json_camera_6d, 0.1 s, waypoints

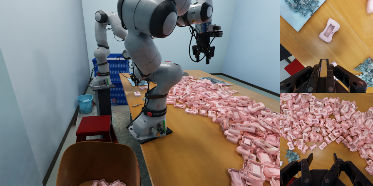R 383 -188 952, 15 89 44, 48 32 -82, 70. L -30 -76 1472, -1 93 35, 88 18 -44, 17. Camera 527, 0 -93 -36
{"right": {"position": [0.383, -0.188, 0.952], "rotation": [0.866, -0.333, 0.373, 0.476, 0.319, -0.819], "gripper": 0.070}, "left": {"position": [-0.030, -0.076, 1.472], "rotation": [0.473, -0.307, 0.826, 0.881, 0.177, -0.438], "gripper": 0.017}}

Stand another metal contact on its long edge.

{"right": {"position": [0.383, -0.187, 0.952], "rotation": [0.869, -0.328, 0.372, 0.472, 0.320, -0.821], "gripper": 0.070}, "left": {"position": [-0.012, -0.075, 1.467], "rotation": [0.570, -0.490, 0.659, 0.812, 0.216, -0.542], "gripper": 0.000}}
